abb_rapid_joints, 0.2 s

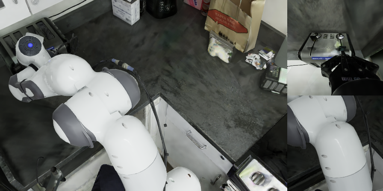R joints 57 31 -1 -101 -3 167 4, 443 666 174, 33 46 -82, -81 59 1, 0. Camera -195 -4 1112, 54 15 -83, 26 -97 0
MoveAbsJ [56.9,30.5,-0.6,-100.8,-3.1,166.9,4.3], vmax, fine, tool0;
g_MoveTo 0.4;

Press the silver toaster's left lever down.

MoveAbsJ [59.7,31.1,-3.2,-101.2,-4.5,166.0,7.8], vmax, fine, tool0;
g_MoveTo 0.0;
